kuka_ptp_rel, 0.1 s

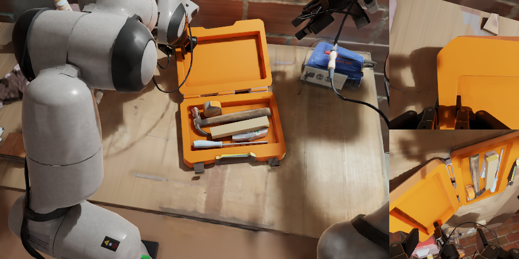R joints -16 39 16 -75 36 93 85, 662 -141 252, -23 71 -67, -96 -4 29, 83. L joints -13 29 9 -107 0 147 -20, 685 230 97, 19 5 -98, 24 -97 -1, 23. Camera -107 -6 915, 51 14 -85, 15 -99 -8

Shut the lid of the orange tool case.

R: PTP_REL {A1 0.44, A2 0.72, A3 -0.01, A4 1.25, A5 -0.06, A6 -0.23, A7 0.41}
R: GRIP(83.6)
L: PTP_REL {A1 -1.53, A2 -2.70, A3 1.18, A4 -3.45, A5 2.63, A6 2.47, A7 -2.46}
L: GRIP(0.2)
